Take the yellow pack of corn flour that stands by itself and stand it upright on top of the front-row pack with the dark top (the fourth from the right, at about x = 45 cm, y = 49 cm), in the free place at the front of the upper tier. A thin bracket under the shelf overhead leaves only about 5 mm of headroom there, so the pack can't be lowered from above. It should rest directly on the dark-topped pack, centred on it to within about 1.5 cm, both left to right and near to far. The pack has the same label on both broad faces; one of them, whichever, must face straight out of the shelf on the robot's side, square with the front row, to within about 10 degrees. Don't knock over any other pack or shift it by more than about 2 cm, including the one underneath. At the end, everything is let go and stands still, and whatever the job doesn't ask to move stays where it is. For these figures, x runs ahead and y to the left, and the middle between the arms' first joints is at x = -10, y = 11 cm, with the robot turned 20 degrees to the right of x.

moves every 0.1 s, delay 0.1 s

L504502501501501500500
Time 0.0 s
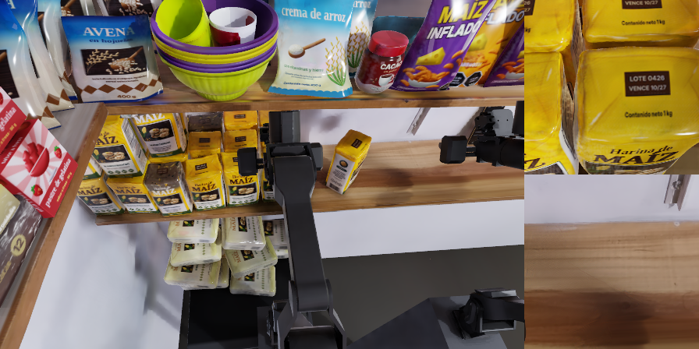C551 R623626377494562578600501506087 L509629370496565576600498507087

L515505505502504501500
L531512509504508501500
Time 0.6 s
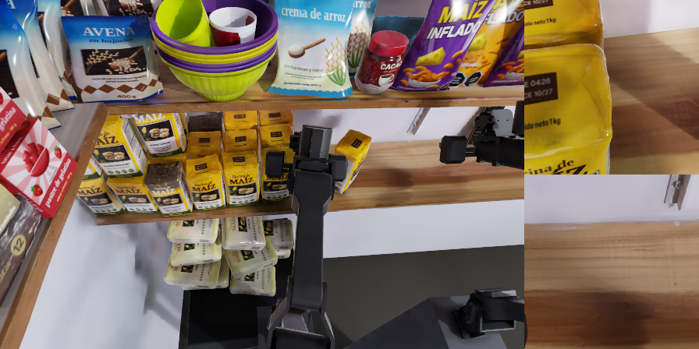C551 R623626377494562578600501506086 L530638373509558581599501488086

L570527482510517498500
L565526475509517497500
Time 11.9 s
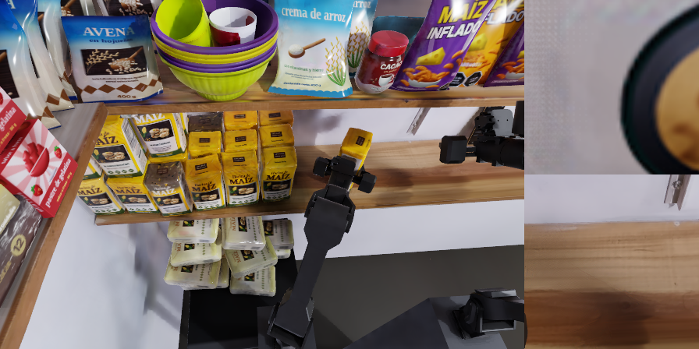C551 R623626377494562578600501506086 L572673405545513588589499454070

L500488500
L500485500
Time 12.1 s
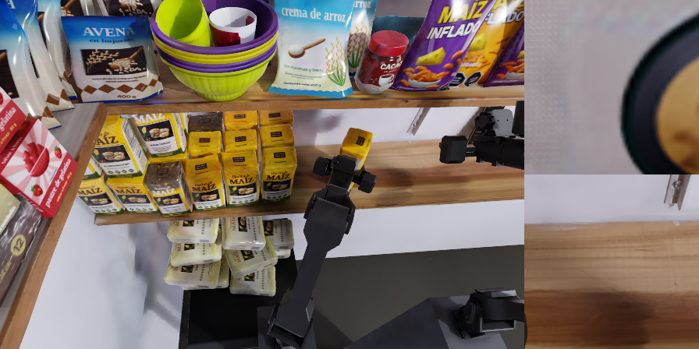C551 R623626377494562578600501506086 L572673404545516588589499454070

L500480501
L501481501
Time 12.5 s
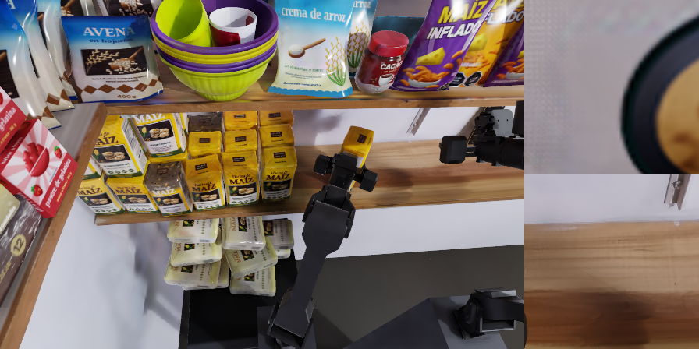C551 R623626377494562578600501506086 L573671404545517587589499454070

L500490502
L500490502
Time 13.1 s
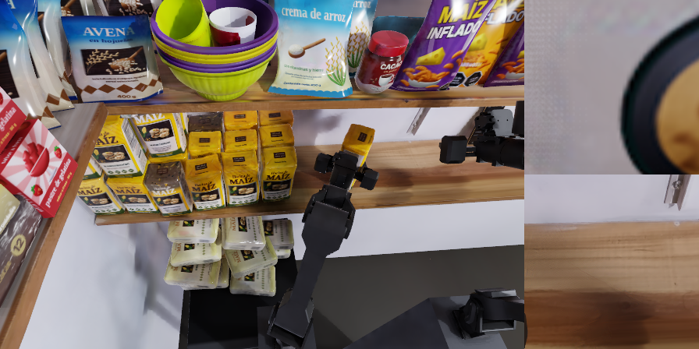C551 R623626377494562578600501506086 L573669404546516588589499454070

L499498500
hold
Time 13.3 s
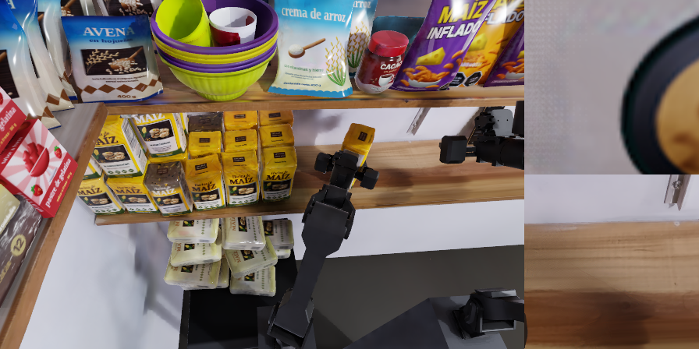C551 R623626377494562578600501506086 L573668404546515588589499454070

hold
hold
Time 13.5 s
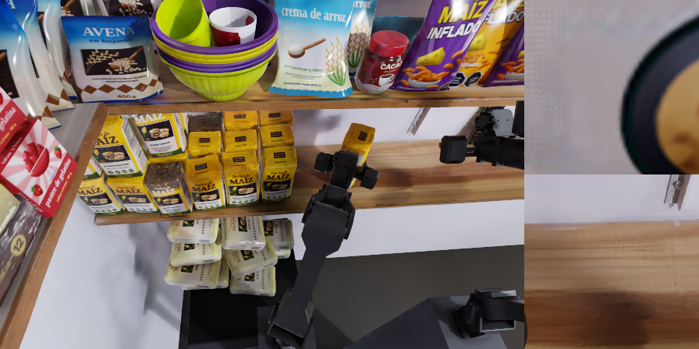C551 R623626377494562578600501506086 L573668404545515588589499454070

L501499499
L499494497
L499487494
L498482489
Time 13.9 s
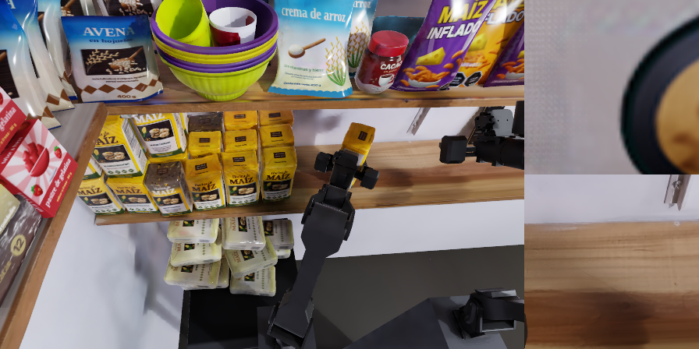C551 R623626377494562578600501506086 L572666403546515588589499454070

L496477486
L495474482
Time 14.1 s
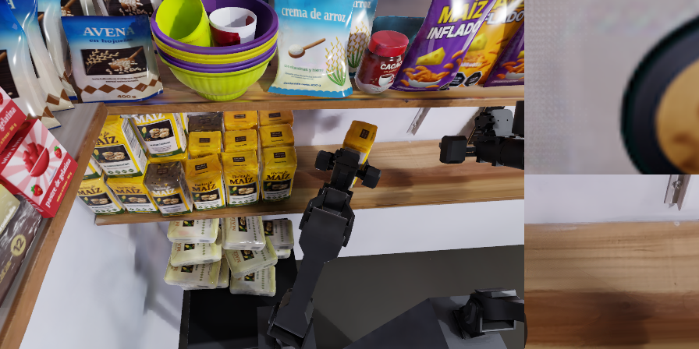C551 R623626377494562578600501506086 L572662402546515588589499454070

L493470478
L491470474500499500490
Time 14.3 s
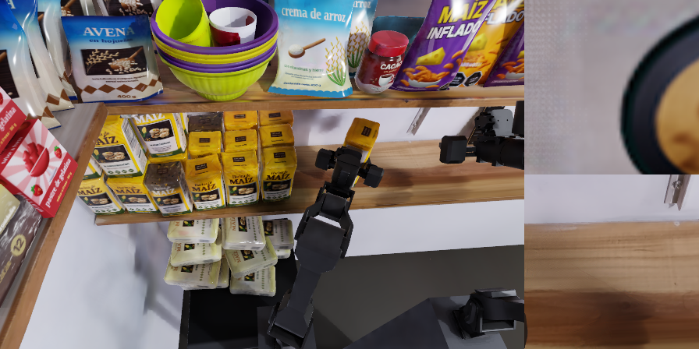C551 R623626377494562578600501506086 L571657398546515588589499454070

L490469470
L488470467500498500490
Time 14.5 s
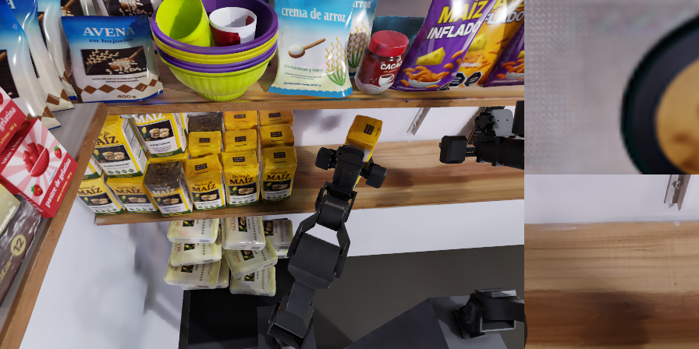C551 R623626377494562578600501506086 L569650393545514588589500454070

L485473463
L484475460
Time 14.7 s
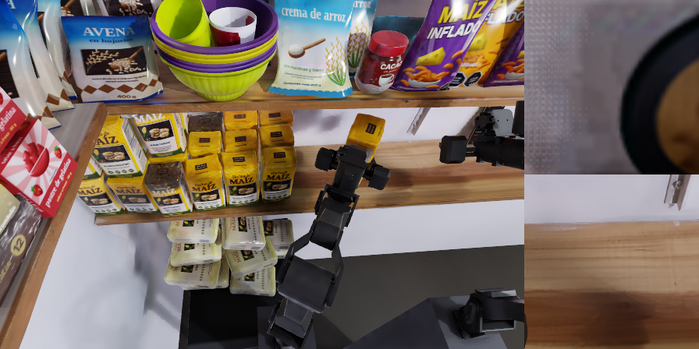C551 R623626377494562578600501506086 L567644386544514589589500455070

L482481459
L481484458499499500490
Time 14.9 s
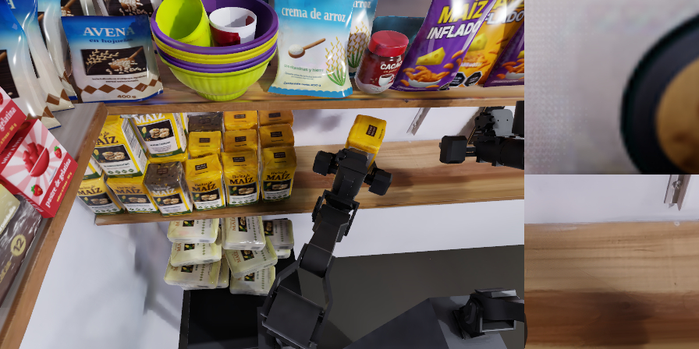C551 R623626377494562578600501506086 L564638378544514589590500456070

L480489458
L480493458
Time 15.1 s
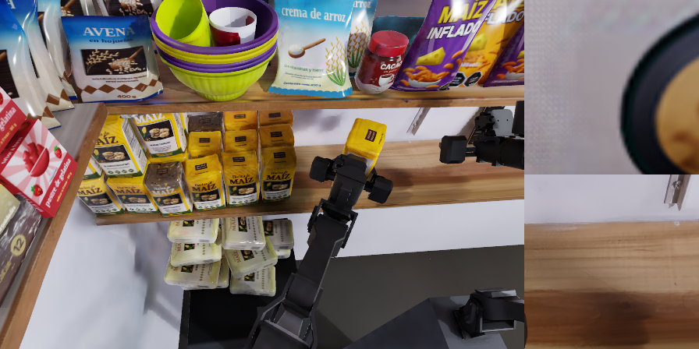C551 R623626377494562578600501506086 L560635369543514589590500456070

L480498460500499500490
L480502462
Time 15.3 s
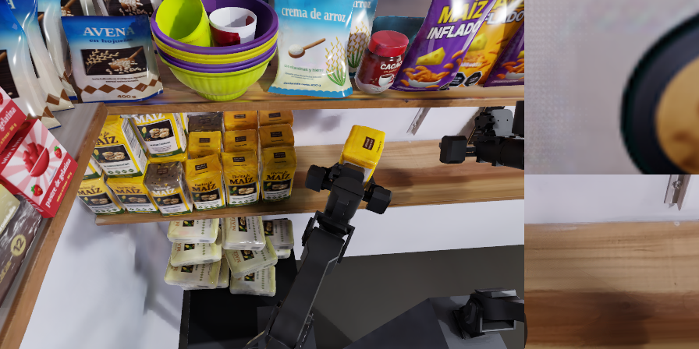C551 R623626377494562578600501506086 L556633361543514589590500456070

L480505465
L482509469500499500490
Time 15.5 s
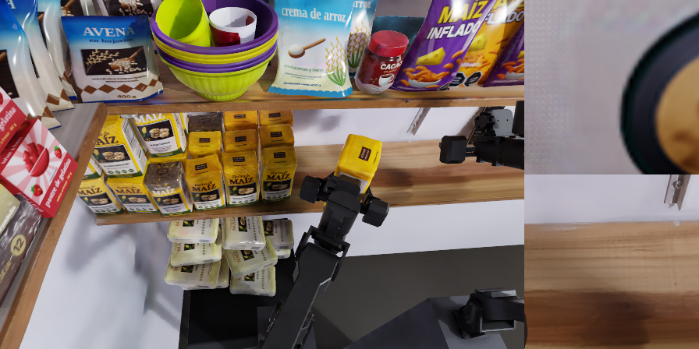C551 R623626377494562578600501506086 L552633353543514589590500457070

L484512473
L485512476
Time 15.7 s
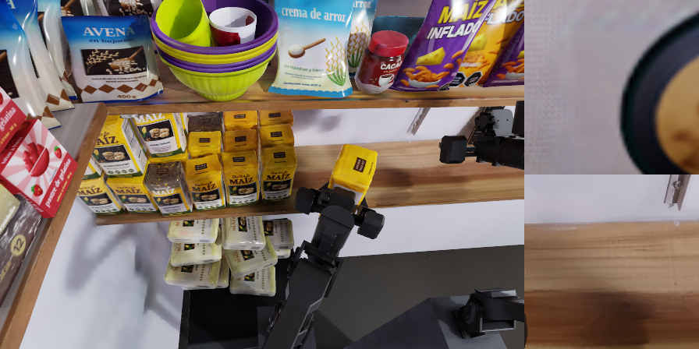C551 R623626377494562578600501506086 L548635347542513590591500458070

L487513479499499501490
L489513483
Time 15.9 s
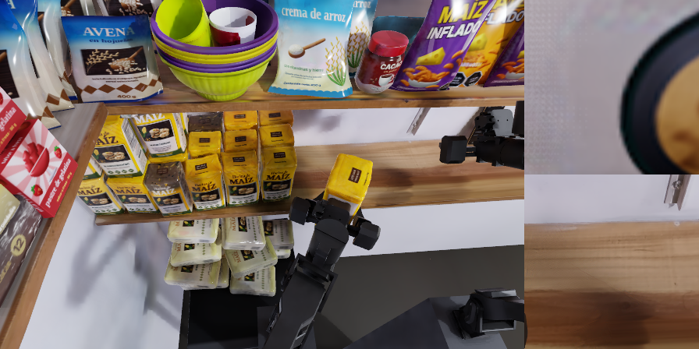C551 R623626377494562578600501506086 L545637342542513590591500458070

L492511487
L493510490
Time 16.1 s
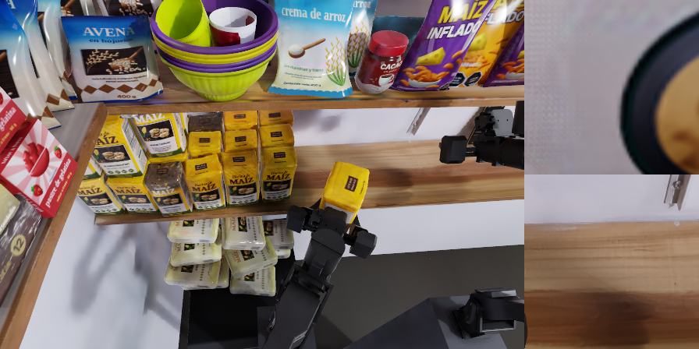C551 R623626377494562578600501506086 L543639339541514590591501459070

L496508493
L498505496
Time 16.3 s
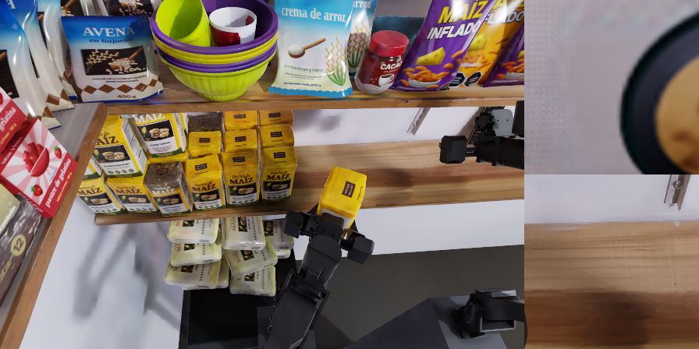C551 R623626377494562578600501506086 L542641337541513590591500459070

L499502499
hold
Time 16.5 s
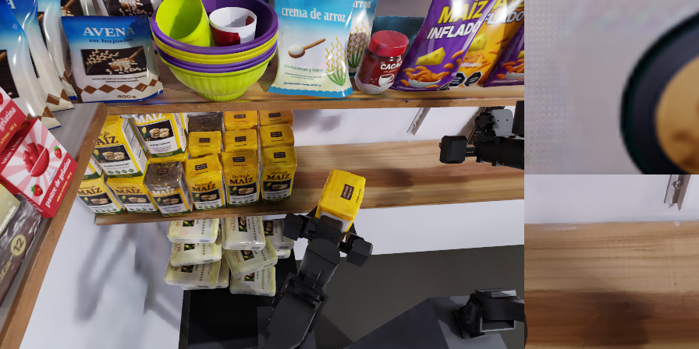C551 R623626377494562578600501506086 L542642336541513590591501458070

hold
hold
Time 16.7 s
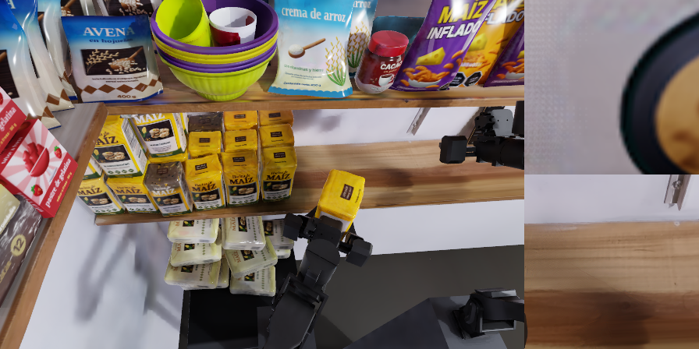C551 R623626377494562578600501506086 L541642336541513590591501459070

hold
L498499501500498500490
L493498505500495500490
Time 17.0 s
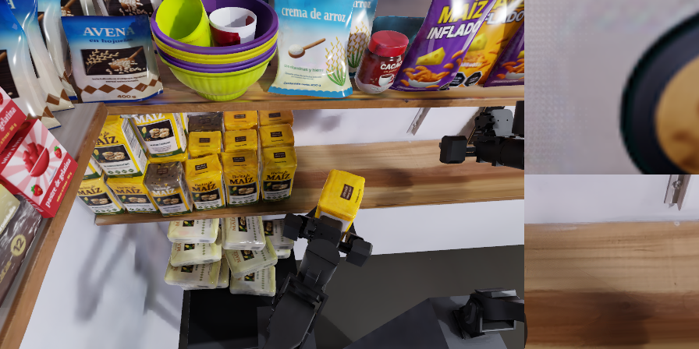C551 R623626377494562578600501506086 L541642336541513590591501459070

L486494511500492499490
L477491516500488500490
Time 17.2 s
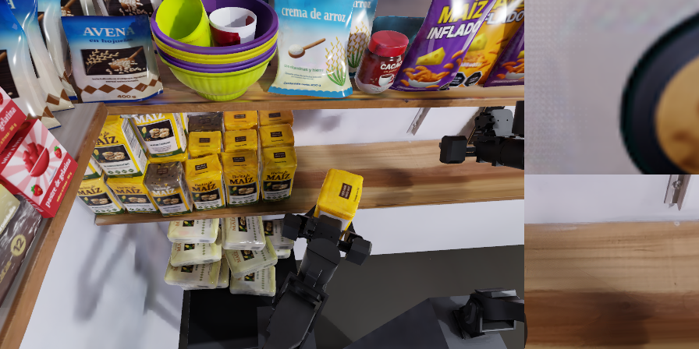C551 R623626377494562578600501506086 L539641338535514593593501465070

L470488518500484500490
L463486520500481500490
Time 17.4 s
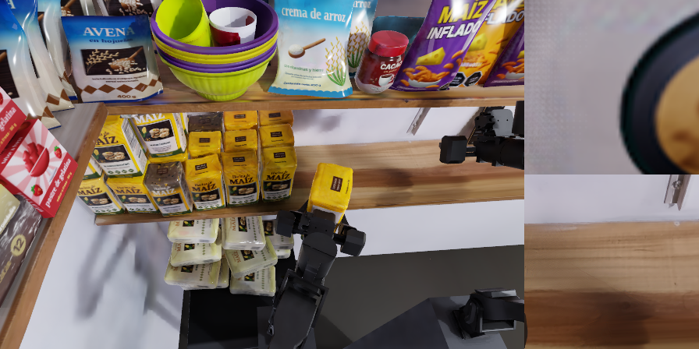C551 R623626377494562578600501506086 L533639342526514596596500474070

L456485521500478500490
L449483520501476500490
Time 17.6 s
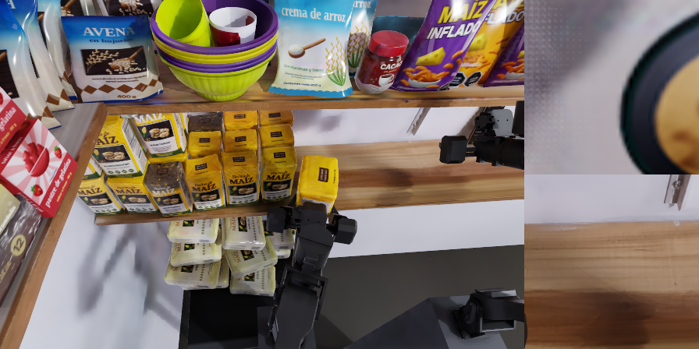C551 R623626377494562578600501506086 L527637345515514598599500485070

L443483518501475500490
L437483515500473500490
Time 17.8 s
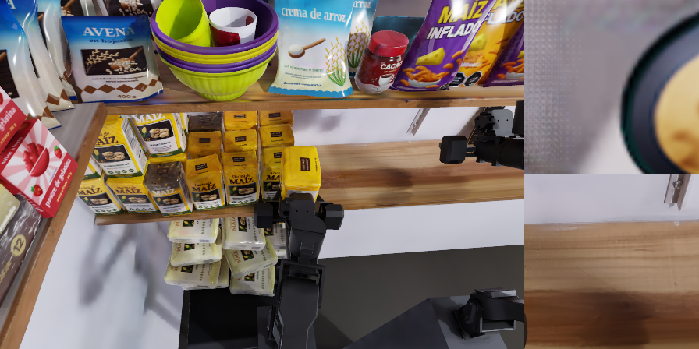C551 R623626377494562578600501506086 L516633349499513599600500501070

L432483510500473500490
L430484504500473500490
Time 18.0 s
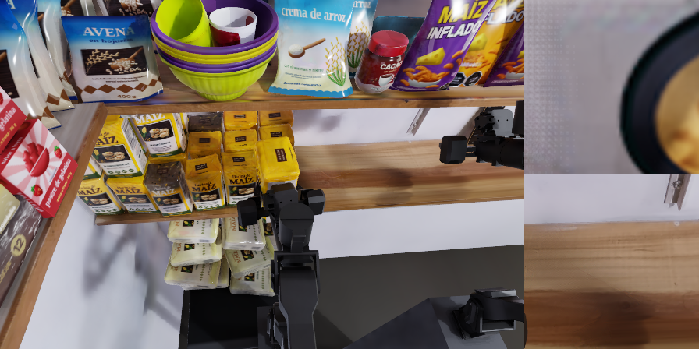C551 R623626377494562578600501506086 L503630352480514597598500520070

L428486498500473500490
L430486493500474500490
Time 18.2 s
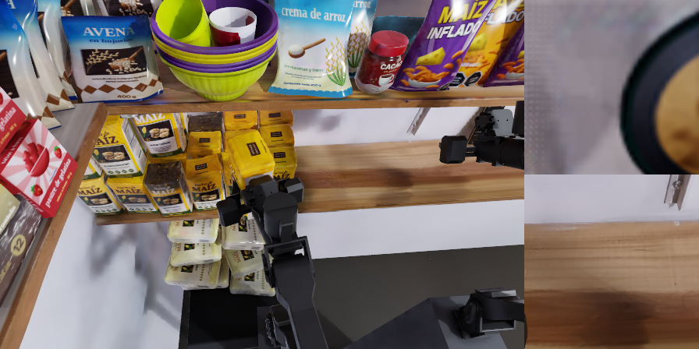C551 R623626377494562578600501506086 L489628352462514591592500538070

L431488487500475500490
L436490482500477500490
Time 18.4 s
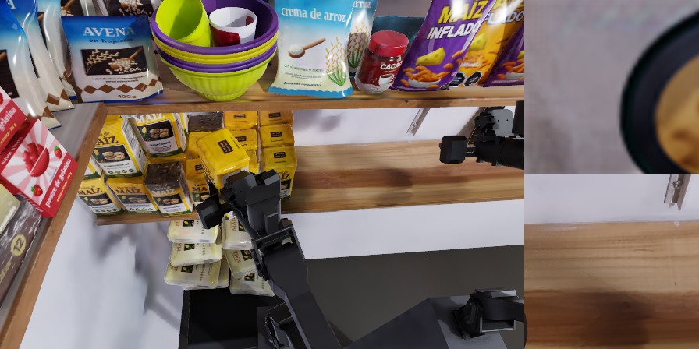C551 R623626377494562578600501506086 L471625350443514581581500558070

L443491480500480500490
L451492479500482501490
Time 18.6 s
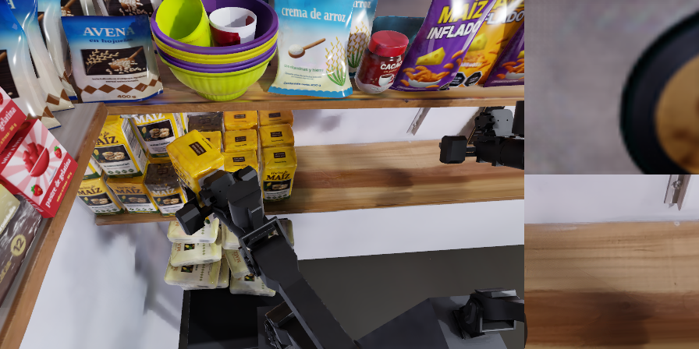C551 R623626377494562578600501506086 L462624347434514573574500567070

L461494481501486501490
L471496484500490500490
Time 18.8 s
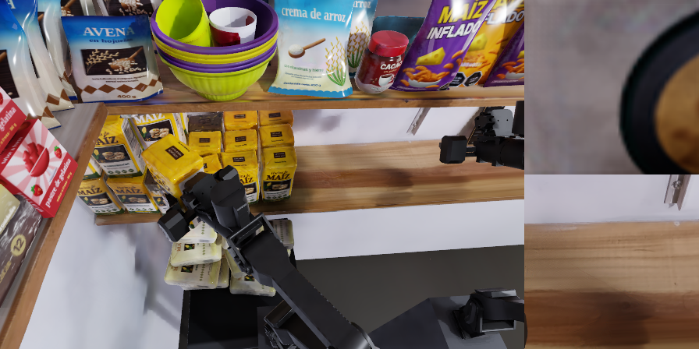C551 R623626377494562578600501506086 L453622343426514565566500575070

L483498490500494500490
L494498497
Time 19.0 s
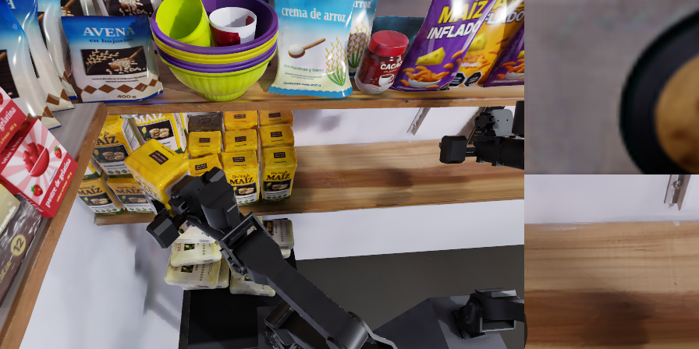C551 R623626377494562578600501506086 L447622339421514559560500580070

hold
hold
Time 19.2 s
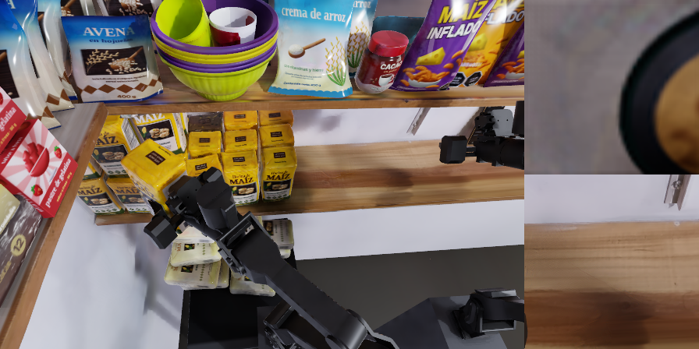C551 R623626377494562578600501506086 L447622339421514560560500580070

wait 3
L496499504
L492499508500499500490
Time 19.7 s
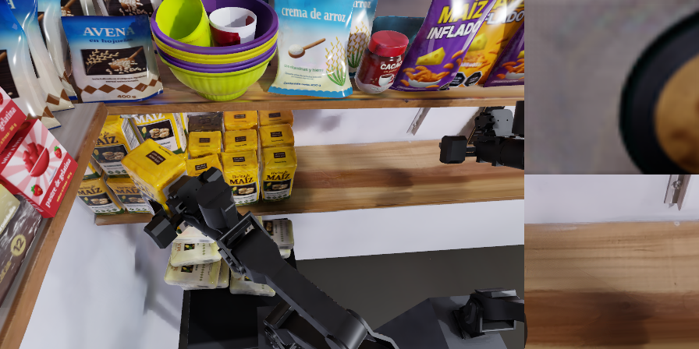C551 R623626377494562578600501506086 L447622340421514560560500580070

L490500510500498500490
L493500507
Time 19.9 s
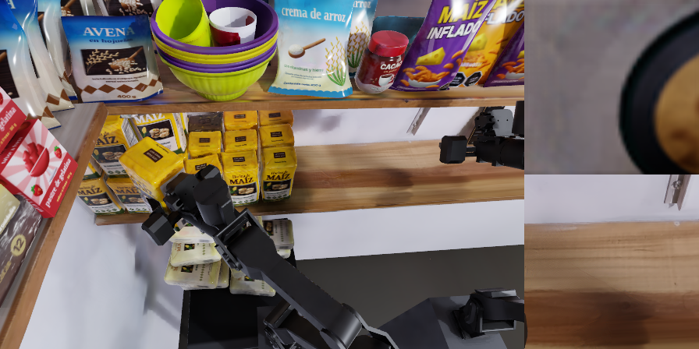C551 R623626377494562578600501506086 L445622341421514559560500580070

L493500507500498500490
L491500509
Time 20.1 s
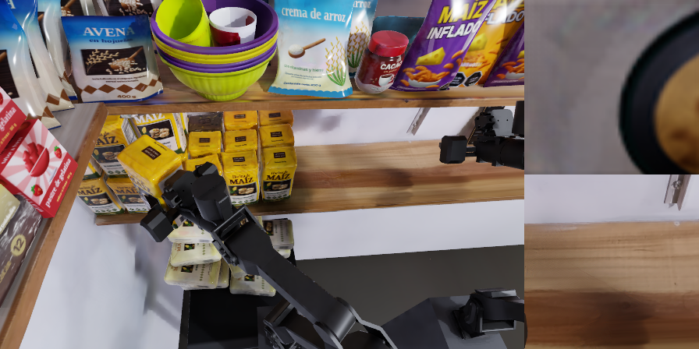C551 R623626377494562578600501506086 L443622343420514558559501581070

L490500511500498500490
L494500507
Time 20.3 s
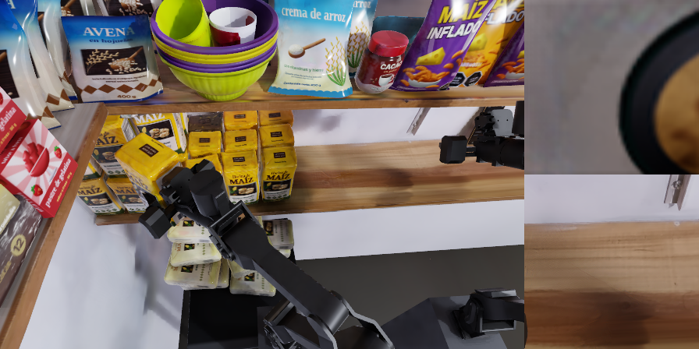C551 R623626377494562578600501506086 L442622345419514557558501582070

L493500507500498500490
L491501509500498500490
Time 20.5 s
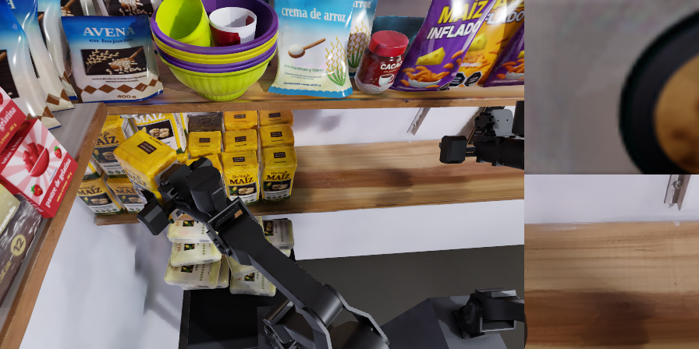C551 R623626377494562578600501506086 L440622347419514556557501582070

L489500510501497500490
L493501507
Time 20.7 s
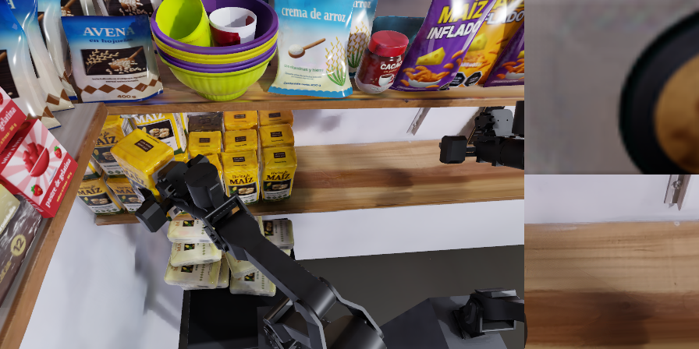C551 R623626377494562578600501506086 L438623348418514555556501583070

L493500507
L492499508500498500490
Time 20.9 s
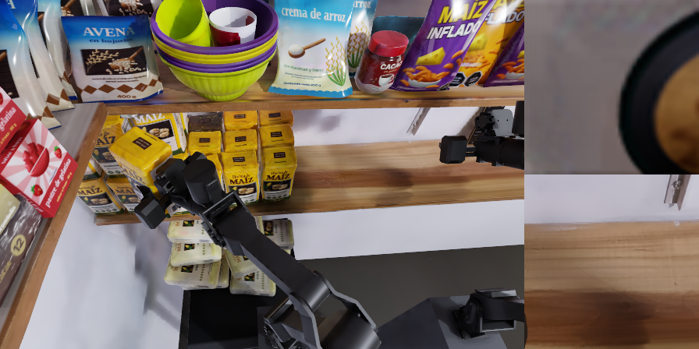C551 R623626377494562578600501506086 L437623350417514554555501584070

L490500511
L493499507
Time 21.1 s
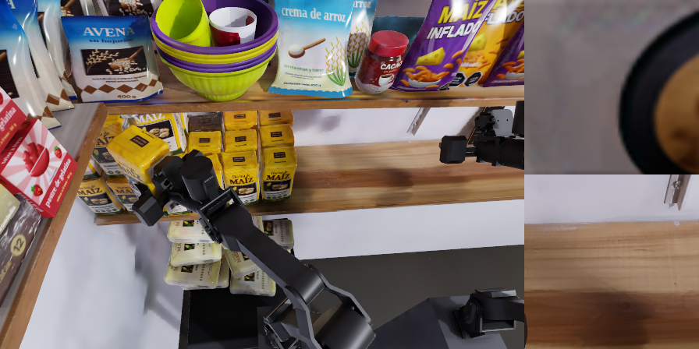C551 R623626377494562578600501506086 L435623352416514553554501584070

L494500507500499500490
L494500508500498500490
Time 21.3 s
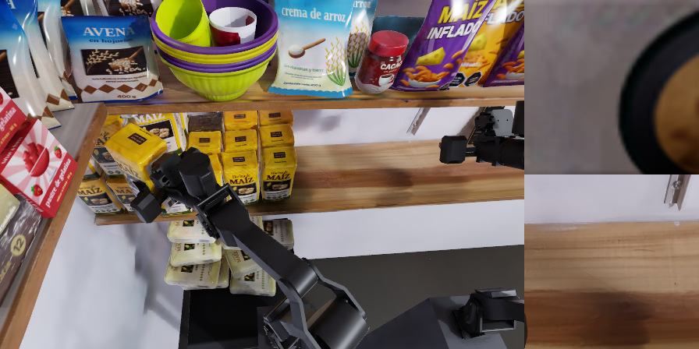C551 R623626377494562578600501506086 L433623354416514552553501585070

L492501510
L492501510500498500490
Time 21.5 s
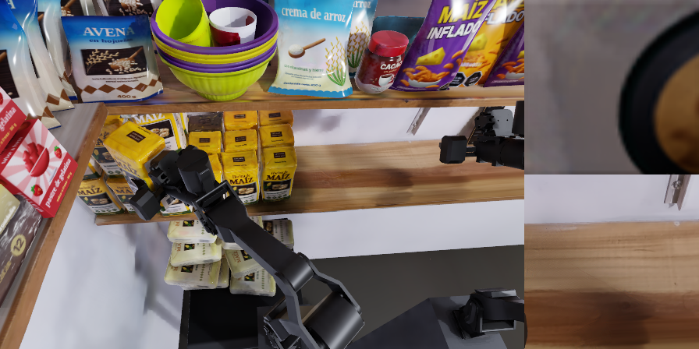C551 R623626377494562578600501506086 L432623355415514552552502585070

L493500511
L495500513500498500490
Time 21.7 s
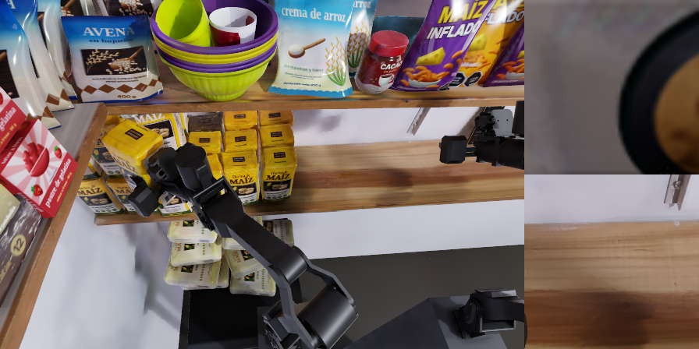C551 R623626377494562578600501506086 L430624358415514550551502586070

L496500512
L497500511500498500490
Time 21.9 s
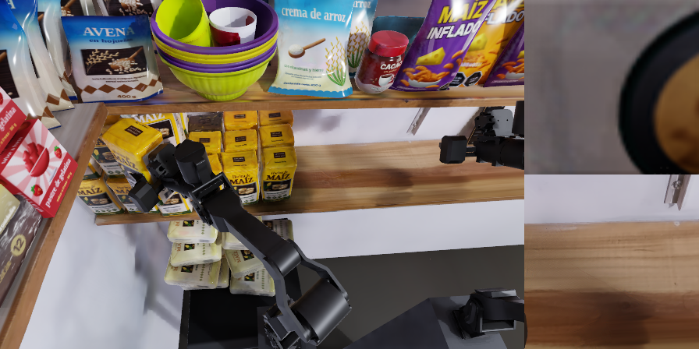C551 R623626377494562578600501506086 L430624360414514549550502586070

L499500512
L500500513
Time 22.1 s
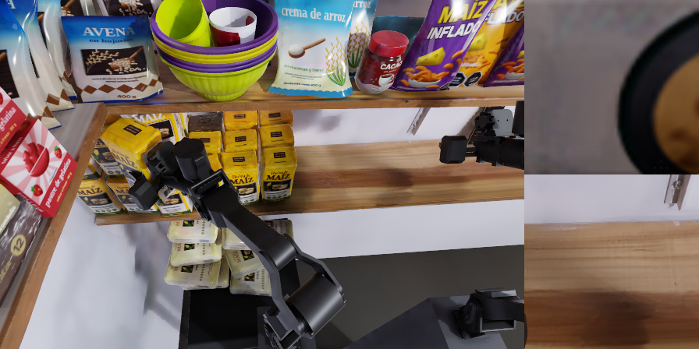C551 R623626377494562578600501506086 L429625362413515546547502588070

L501498508
L500498506
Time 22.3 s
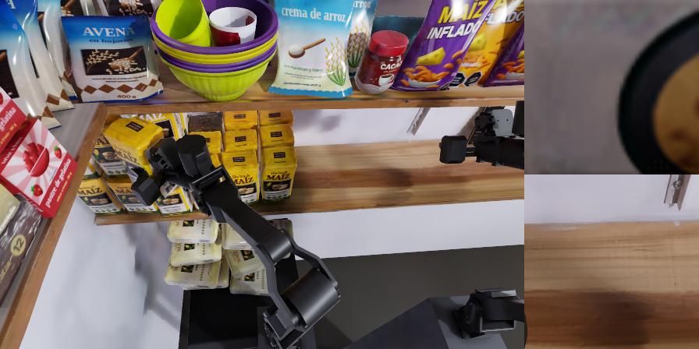C551 R623626377494562578600501506086 L429625365414515549550502587070

L499499507
L500500508
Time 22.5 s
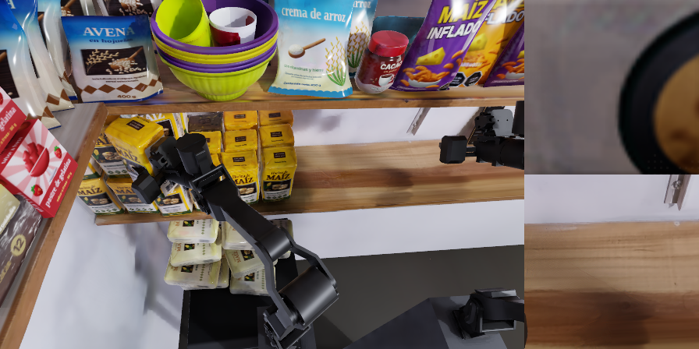C551 R623626377494562578600501506086 L429625366414515548549502587070

L500500507500501500490
L500501506
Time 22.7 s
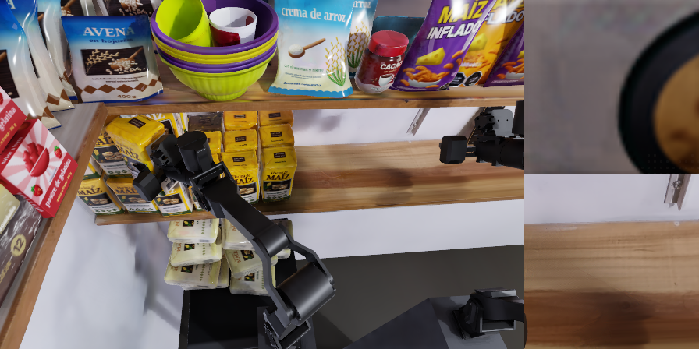C551 R623626377494562578600501506086 L429625367414514549549502587070

L499500505
L500500504500501500490
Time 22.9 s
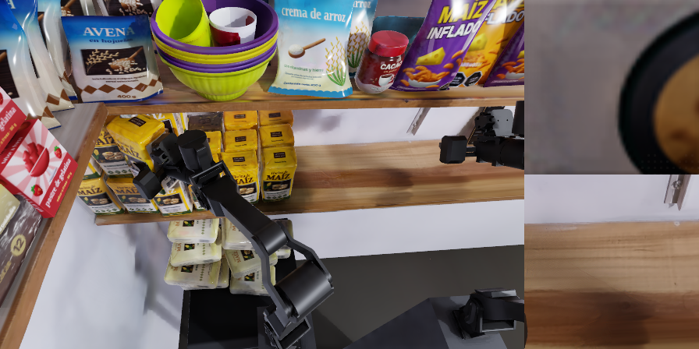C551 R623626377494562578600501506086 L429625369414514549550502587070

L499500504
L500500504
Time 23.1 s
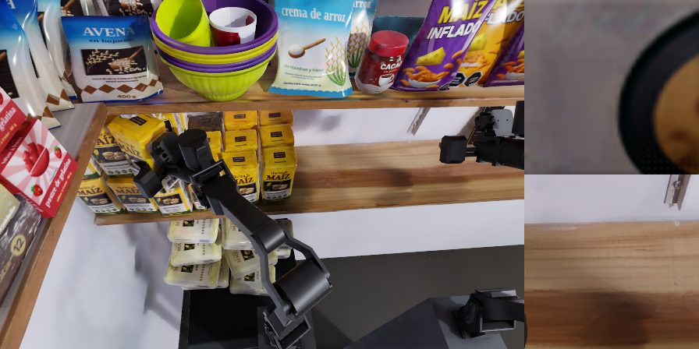C551 R623626377494562578600501506086 L429625369414514550551502586070

L500501504
L499500504501501500490
